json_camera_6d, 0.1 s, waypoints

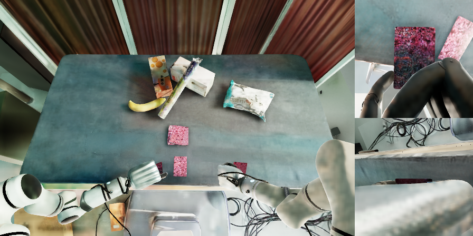R 241 237 762, 56 34 76, -81 4 58, 54, tips -23 88 134, -31 132 144, -31 81 87, -46 85 74, -65 86 72. L -85 240 767, 30 40 87, 91 -40 -13, 54, tips 6 87 136, 19 133 146, 23 83 92, 38 90 76, 56 92 67. Camera 854, -2 -42 -91
{"right": {"position": [0.241, 0.237, 0.762], "rotation": [-0.166, 0.938, -0.303, -0.815, 0.043, 0.579], "gripper": 0.054, "thumb": [-0.023, 0.088, 0.134], "index": [-0.031, 0.132, 0.144], "middle": [-0.031, 0.081, 0.087], "ring": [-0.046, 0.085, 0.074], "little": [-0.065, 0.086, 0.072]}, "left": {"position": [-0.085, 0.240, 0.767], "rotation": [-0.298, -0.824, 0.482, 0.905, -0.404, -0.131], "gripper": 0.054, "thumb": [0.006, 0.087, 0.136], "index": [0.019, 0.133, 0.146], "middle": [0.023, 0.083, 0.092], "ring": [0.038, 0.090, 0.076], "little": [0.056, 0.092, 0.067]}}

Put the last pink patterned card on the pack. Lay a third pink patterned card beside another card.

{"right": {"position": [0.292, 0.213, 0.748], "rotation": [-0.243, 0.899, -0.363, -0.609, 0.150, 0.779], "gripper": 0.043, "thumb": [-0.023, 0.088, 0.134], "index": [-0.031, 0.132, 0.144], "middle": [-0.030, 0.081, 0.087], "ring": [-0.046, 0.085, 0.074], "little": [-0.065, 0.086, 0.072]}, "left": {"position": [-0.088, 0.213, 0.759], "rotation": [-0.351, -0.635, 0.688, 0.825, -0.558, -0.094], "gripper": 0.043, "thumb": [0.006, 0.087, 0.137], "index": [0.019, 0.133, 0.146], "middle": [0.023, 0.083, 0.092], "ring": [0.038, 0.090, 0.076], "little": [0.056, 0.092, 0.067]}}
